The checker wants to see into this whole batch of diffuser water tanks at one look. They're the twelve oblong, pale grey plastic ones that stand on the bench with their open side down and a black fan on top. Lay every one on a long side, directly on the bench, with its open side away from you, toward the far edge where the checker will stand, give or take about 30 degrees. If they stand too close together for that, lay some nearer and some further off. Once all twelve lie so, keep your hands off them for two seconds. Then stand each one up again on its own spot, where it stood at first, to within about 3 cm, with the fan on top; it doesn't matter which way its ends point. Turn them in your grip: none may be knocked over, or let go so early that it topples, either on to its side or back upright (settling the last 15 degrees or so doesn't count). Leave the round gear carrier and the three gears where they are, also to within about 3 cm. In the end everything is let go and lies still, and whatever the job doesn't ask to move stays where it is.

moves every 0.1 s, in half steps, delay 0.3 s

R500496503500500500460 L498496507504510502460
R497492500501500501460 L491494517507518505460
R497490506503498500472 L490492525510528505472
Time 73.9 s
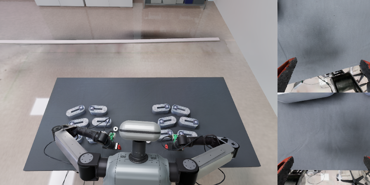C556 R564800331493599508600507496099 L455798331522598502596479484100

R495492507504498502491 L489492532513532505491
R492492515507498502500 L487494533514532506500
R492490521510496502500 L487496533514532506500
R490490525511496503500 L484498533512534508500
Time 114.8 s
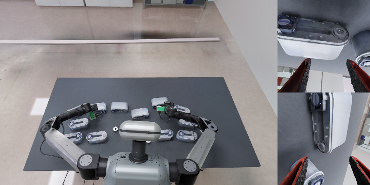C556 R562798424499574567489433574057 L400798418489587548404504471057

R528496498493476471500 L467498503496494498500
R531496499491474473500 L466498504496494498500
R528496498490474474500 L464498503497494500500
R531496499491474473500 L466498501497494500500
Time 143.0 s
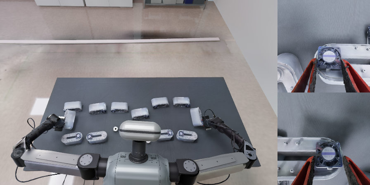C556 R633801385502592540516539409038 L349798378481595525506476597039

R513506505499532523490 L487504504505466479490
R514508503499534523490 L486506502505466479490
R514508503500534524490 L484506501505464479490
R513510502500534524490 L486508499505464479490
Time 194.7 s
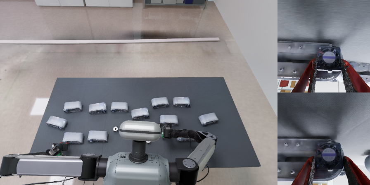C556 R554813389503579562400500504038 L356812349501579561400501500039

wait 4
R500480500 L503490500500490492490
R500460500499500501490 L507478502504478483490
R499452501497500506490 L508478503504476483490
R501452507497502506490 L508482503502482487490
R505456506497504506490 L506486503502482487490
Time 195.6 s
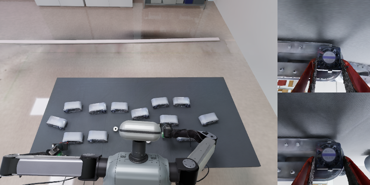C556 R554812388502580560400500504038 L356812349501579561400505495039

R503458506497502506490 L506486503502482487490
R504470507 L503490503502490493490
R505470506497504506490 L504488504503486492490
R501468499491504511490 L507488505503480486490
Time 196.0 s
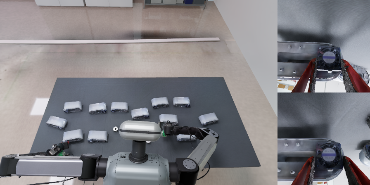C556 R552805387499583556400496504038 L358809349501578562403515482039

R499464501492504512490 L510488505502480485490
R503462506492506512490 L510486505505476482490
R501464501488506514490 L511484506507468478490
R501466501484506515490 L514484503504468478490
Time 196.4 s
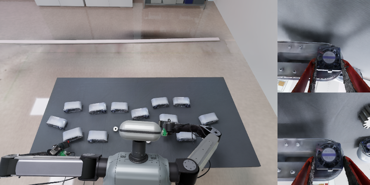C556 R552801386495586551401491506038 L359808349500578563407523472039

R503466506485506513490 L515486502502470476490
R504470507485508513490 L513484505504470475490
R503474506485510513490 L511486506507468475490
R503476503482510513490 L511486506507468475490
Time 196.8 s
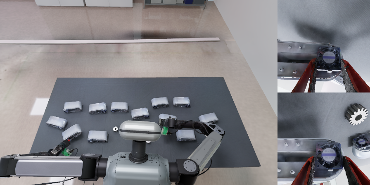C556 R550796384488591541402482510038 L361806350499577564420538454039

R503480503482508513490 L514490503504470475490
R501482504482508513490 L517490504504470475490
R503484503482508513490 L514488506505468476490
R501486501481508512490 L514490506507470475490
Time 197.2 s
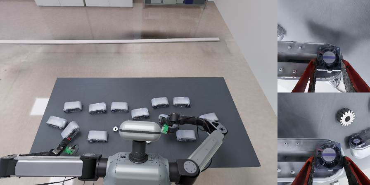C556 R549793383480594528405474519038 L363804351498575566440552439039

R501488501483510511490 L515490505507470475490
R499490501481508509490 L515492505507472475490
R496492498480508510490 L517494504505470473490
R496492501480508510490 L515494505505470473490
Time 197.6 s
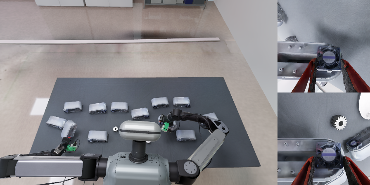C556 R549791382473595516409469528038 L365803351495574568466562430039

R494494500480506510490 L518494505505470473490
R493496498480506510490 L518492505505472473490
R492498497478508509490 L518494505507472472490
R492498497477508507490 L515494505507472472490
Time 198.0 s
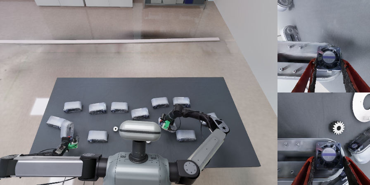C556 R549790381467594503413468538038 L366801352493572569494569428039

R492500497477506507490 L515496505505472473490
R492502497477506507490 L518496505507472472490
R492506494477506507490 L518494505508470473490
R492508491474504507490 L518496505508472473490
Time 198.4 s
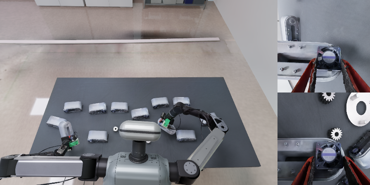C556 R547790380460591490417469547038 L369800352493571570522570432039

R491510490474504507490 L520498504507474472490
R489514491474506505490 L517498504507474472490
R491514490474506505490 L517498504507472472490
R489516488473504506490 L518498505507474472490
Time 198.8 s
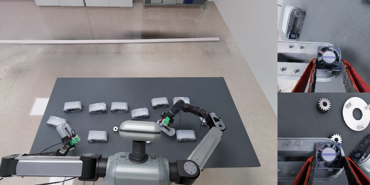C556 R546790379455586478421473555038 L371800353491569572549566443039

R491518490473504506490 L520500504507474472490
R489520488474502505490 L517500504507472472490
R489522488473502503490 L518500502507472472490
R488522487474502502490 L518500502508474471490
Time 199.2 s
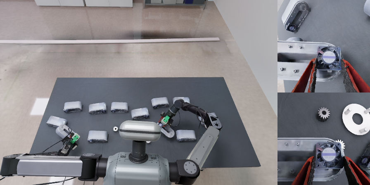C556 R545792378451580465424480562038 L374800354490567573572556458039

R488522490479502503490 L517502504507476472490
R489516491486500502490 L513502502504486483490
R493516493487500501490 L513500502505486485490
R492514491487500501490 L513500502507482480490
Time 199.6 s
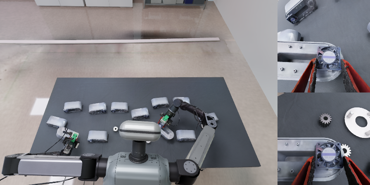C556 R545795376448572454426489566038 L376800355488566575588541477039

R493514493489500502490 L513502502505484482490
R493514493490500501490 L513502502504486483490
R496514493490500501490 L511502503506486483490
R495512491491500502490 L510502502505486485490
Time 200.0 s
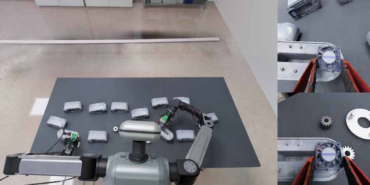C556 R544798376447568449427494568038 L378800355488565575595530490039

R493510493493500501490 L511502501503490486490
R496510493493500501490 L508502500503490486490
R497510494 L508502500503490489490
R497510494494500500490 L507502502505490490490
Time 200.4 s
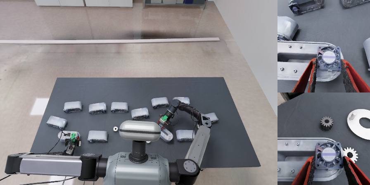C556 R543800375447565446427496568038 L379801356487564576598520500039

R497508494 L510502502503490489490
R495508494494500500490 L511502501503492489490
R495506494 L508502500503494492490
R497506494 L507504502502494493490
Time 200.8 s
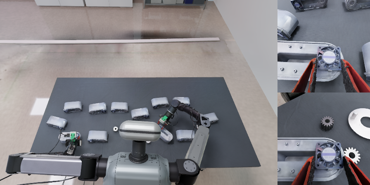C556 R543801375447564445427498569038 L380802356487563576599512508039

R497508494 L507504502502494493490
R499508496 L506506500503494492490
R497510494496500501490 L506506500503494492490
R497510494 L506506500502494493490
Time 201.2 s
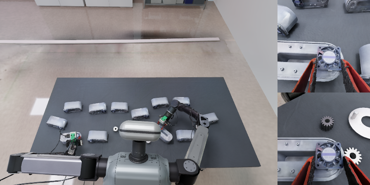C556 R543802375447564444427499569038 L381802356487563577599506513039

R497508494 L501504501503494494490
R497504494
R499502496
R499500496
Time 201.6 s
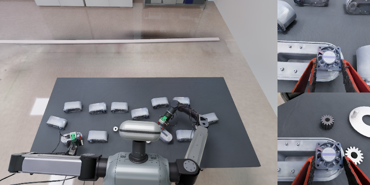C556 R543804375446563444428500569038 L382803356487562577599500517039

R499500496
R499500496
R499500496
hold
hold
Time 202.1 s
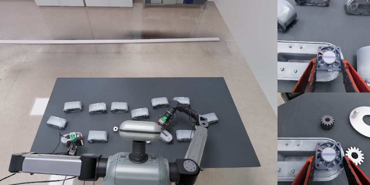C556 R543804375446563444428500569038 L382804356487562577598499518039

hold
R500500500500498500521 L503500500500500500520
R500500500500500500521 L500500500500500500520
R499500501500500500518 L500500500500500500518
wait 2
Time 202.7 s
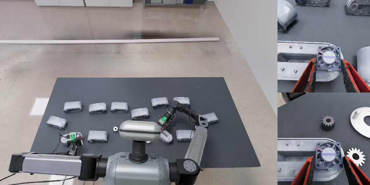C556 R543804374446562443427500568047 L382803356486562577598499518047

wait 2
R500484500 L500484500
R499466501 L501468499
R498466504507498502500 L504472499
R499474511514498501500 L500482500501502501500
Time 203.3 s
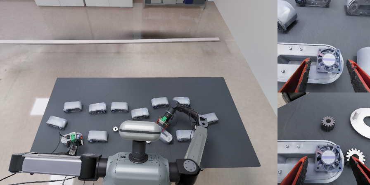C556 R543804374446562442427500568057 L382803356486562578598499518057

R499482514521498500500 L506492497
R495484515524496500500 L512496495500504500500
R492484518533494500500 L517496492503504500500
R489488524537492499500 L519498491503504500500
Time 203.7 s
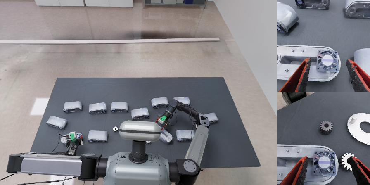C556 R540800374447564444425496567057 L383800356487562577598499518057

R489488524540490499500 L522502488503504500500
R489490524540490496500 L523502490503506500500
R488494522540490496500 L525504488501506499500
R485496522538488495500 L522504488503506500500
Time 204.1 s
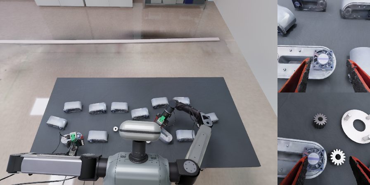C556 R537798378450575457422482560057 L385798355488560579599499516057

R486498521537486493500 L522504488
R484498520537486493500 L525506488501504499500
R484498520537486493500 L526506490503506497500
R482500519537486490500 L523506490504506499500
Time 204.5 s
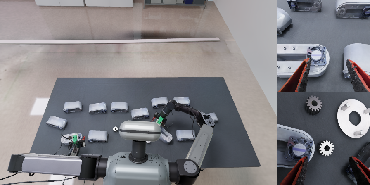C556 R534798383455586476417470547057 L389799353490558581599499512057

R479502519536484489500 L522508488
R478502517535482487500 L522508488503504500500
R477506516533482486500 L525508488
R474508513532484487500 L522508488503504500500
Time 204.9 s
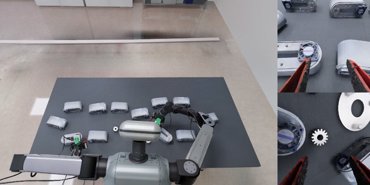C556 R532799388463593496411466531057 L393799351493556582600499509057

R480508502517490492500 L516506494
R482508501515490492500 L513506494501504499500
R485508508519488488500 L513506494
R481508506519488488500 L513506494
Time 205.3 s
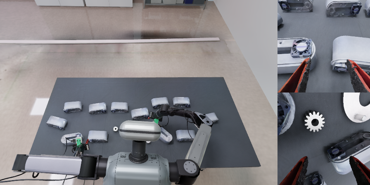C556 R529799393471595514406469515057 L396801349495554584600499507057

R480510502517488489500 L513506494501502501500
R481510503516490491500 L512504495503504500500
R483510502513490491500 L513506494
R484508501512492492500 L509506495
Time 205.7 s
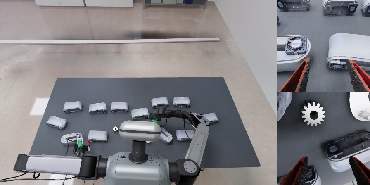C556 R527800395477594525403475505057 L399801348497554584600498505057

R484506501512492492500 L509506495501502501500
R487508501510492491500 L507504496
R489508499509494492500 L507506496
R487506498507494493500 L506504497501502499500
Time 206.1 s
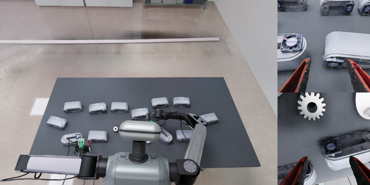C556 R525802397482593533402482498057 L401802347498553585600498503057

R489506499507494493500 L506504497
R490506501509494495500 L503504497
R490506498506496497500 L504504499
R493506495504496496500 L504504499
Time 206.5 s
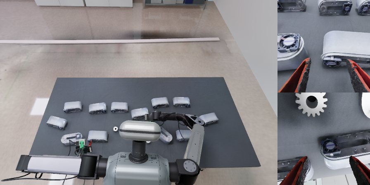C556 R524802398486591539401488494057 L402802347499552586600499502057

R493504498505496493500 L506504497501502501500
R492504500506494495500 L504504496
R490504501506494495500 L504506496
R493506501507496493500 L503504497
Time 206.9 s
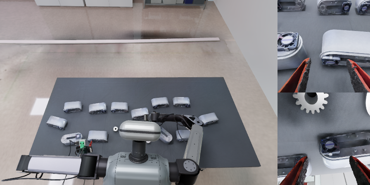C556 R523803399489590543401491491057 L403803347499552586600498502057

R492506500507496493500 L504504499
R490506498506496495500 L504504499503502500500
R492506500505496493500 L506504497
R494504500503496494500 L502504496
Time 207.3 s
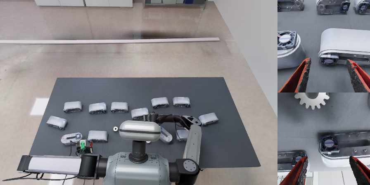C556 R522803400491588547401496488057 L404803346500551586600498501057

R494504497
hold
hold
hold
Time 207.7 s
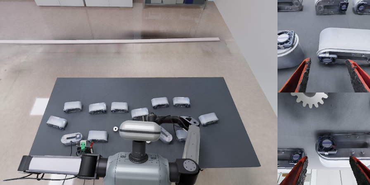C556 R520804400493587550401500485057 L404804346501550586600499500057

hold
R500510503 L501508504
R500518506 L501514507
R500520506 L502518509
R497516503 L501514507
R497514506 L501512510
R497514506 L502512509
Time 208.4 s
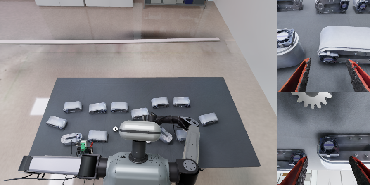C556 R521806401494586550401502486057 L404806346500550586600499500057

R497514506 L502512509
R496514504 L502512509
R497510506 L502510509
R497508503 L501508507
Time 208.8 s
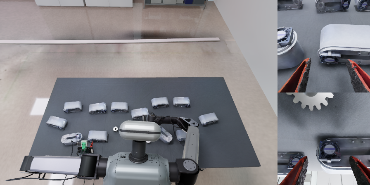C556 R521808402494587550401502486057 L404808347500550587600500500057

R497508506 L503506506
R497508506 L501506507
R497506506 L502506509
R496504504 L502506509
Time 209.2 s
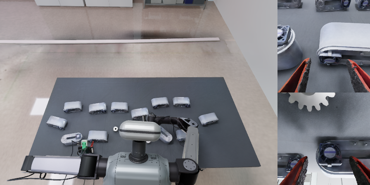C556 R521810403494587550401501486057 L404810349500550587600500500057

R496504504 L502504509
R497506506 L502504509
R497506506 L501504507
R497504503 L501504504
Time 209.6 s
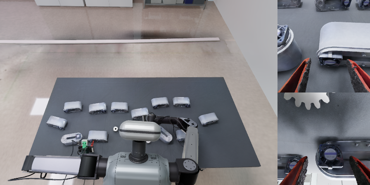C556 R521811404494587550401502486057 L404811350500550587600500500057

R497502503 L503504506
R496502504 L502502509
R498502507 L502502509
R495502507 L502502509
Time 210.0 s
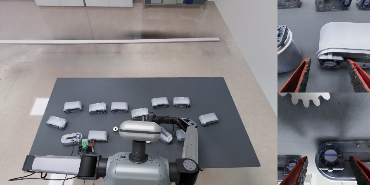C556 R521812405494587550401501486057 L404811351500550587600500500057

R497500506 L501502507
R497498503 L503502506
hold
hold
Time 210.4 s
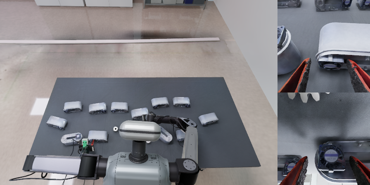C556 R520813406494587550401502486057 L404812352500550587600500500057

hold
hold
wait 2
R499500501500500503460 L500500500499500501460
R499500501500500503460 L500500500499500501460
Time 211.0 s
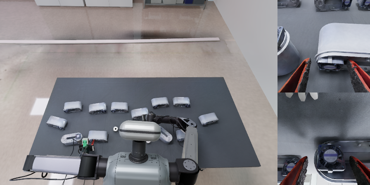C556 R520813407494587550401501486057 L404812352500550587600499500057

R503500500500500500460 L501498501500500500460
R503500500500500500463 L500498500500500500462
R501500499500500500463 L500498500500500500462
R500500500500500500463 L500500500500500500462
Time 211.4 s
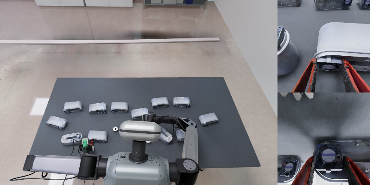C556 R519813407493586550401500485038 L404812352500551586600499500039

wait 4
R501486499501504507490 L500486500493500498490
R504472496501510513490 L499474501487500495490
R510464499503518519490 L500472503483500494490
R517464504505528523490 L493472507485498495490
R520470501505532523490 L498472507485500495490
